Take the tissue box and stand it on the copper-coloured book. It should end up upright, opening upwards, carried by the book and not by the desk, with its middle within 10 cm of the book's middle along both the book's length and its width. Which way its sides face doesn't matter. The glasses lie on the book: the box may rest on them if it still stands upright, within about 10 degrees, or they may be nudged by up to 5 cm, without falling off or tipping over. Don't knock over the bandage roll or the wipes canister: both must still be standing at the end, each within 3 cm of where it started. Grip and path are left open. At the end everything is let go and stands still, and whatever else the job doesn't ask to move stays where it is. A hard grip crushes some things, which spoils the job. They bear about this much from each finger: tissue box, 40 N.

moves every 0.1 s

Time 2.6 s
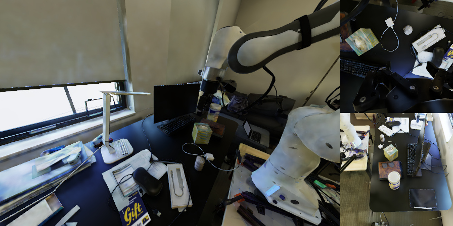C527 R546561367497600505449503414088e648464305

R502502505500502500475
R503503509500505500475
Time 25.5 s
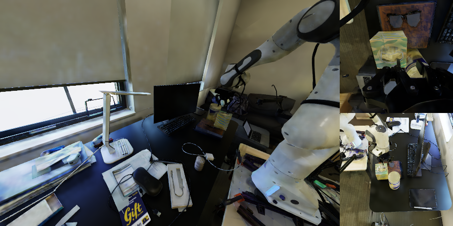C527 R622585459510599514422500563044e625465346

hold
hold
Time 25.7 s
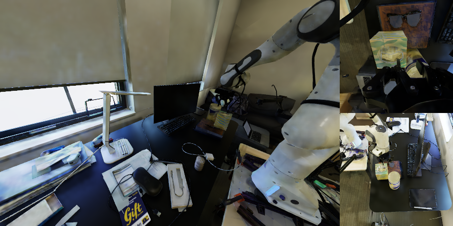C527 R622585459510599514422500563044e625465346

done
